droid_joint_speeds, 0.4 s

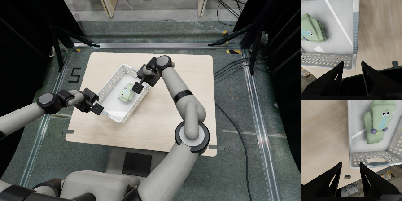R joints -87 32 -76 -71 -4 -33 -69, 550 -82 100, 7 12 -99, 45 88 13, 48. L joints -98 73 -92 -122 5 12 -64, 397 184 97, 10 -6 -99, -89 45 -12, 48. Torso joints 280. Base. Camera 175 -214 801, 36 14 -92, 14 -99 -10

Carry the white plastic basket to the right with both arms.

[0.05, -0.03, -0.02, 0.00, -0.06, 0.02, 0.06, 0.46, 0.07, -0.03, -0.04, 0.01, -0.05, 0.02, 0.08, 0.45, 0.000, 0.000, 0.000, 0.000]
